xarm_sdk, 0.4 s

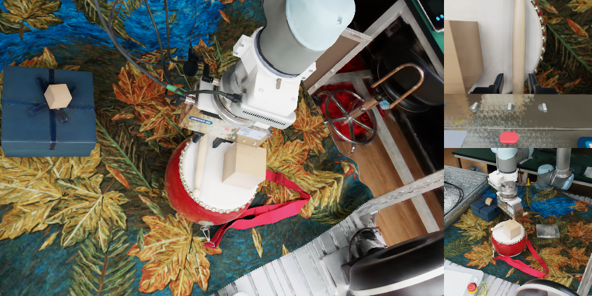R 589 -13 129, 0 0 -100, -49 -87 0, 32. Camera 800 -370 761, -25 51 -83, 38 84 40
arm.set_servo_cartesian([589.3, -12.6, 129.4, 180.0, 0.1, -29.3])
arm.set_gripper_position(249)

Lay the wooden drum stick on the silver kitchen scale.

arm.set_servo_cartesian([588.9, -12.2, 134.6, 179.9, 0.0, -29.3])
arm.set_gripper_position(0)
